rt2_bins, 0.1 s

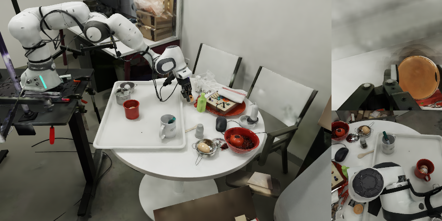R 819 35 24, 33 -13 -94, 35 94 0, 45. Camera 644 -1200 828, 2 81 -59, 100 -2 0

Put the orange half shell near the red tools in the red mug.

0 127 128 130 128 128 128 242
